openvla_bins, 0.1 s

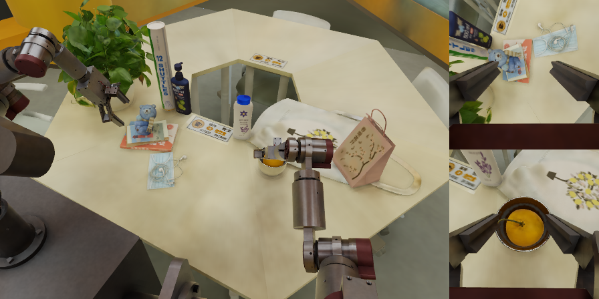R 176 20 1112, 3 6 100, 100 1 -3, 76. L -346 -124 1055, 32 44 84, -3 89 -46, 82. Camera 897, 0 -69 -73

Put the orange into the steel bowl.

127 125 120 128 128 128 236 128 128 128 128 128 128 255
